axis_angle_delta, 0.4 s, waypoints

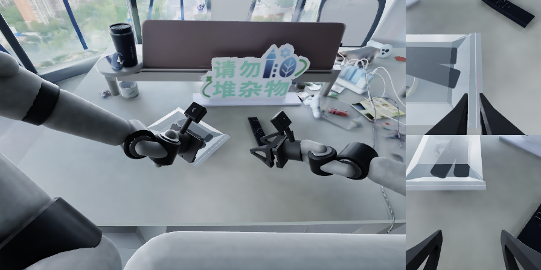R 478 -123 84, 56 66 -50, 76 -65 -1, 62. L 465 64 104, 59 -49 -64, -64 -77 0, 12. Base. Camera 62 59 546, 70 -1 -71, 1 -100 2

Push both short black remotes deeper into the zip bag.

right position: 0.1 0.0 0.1; rotation: 0.65 0.34 0.68 0.3; gripper: 6.3
left position: -0.8 0.7 1.2; rotation: 0.38 -0.89 0.25 1.1; gripper: 1.3
base: 0.0 0.0 0.0
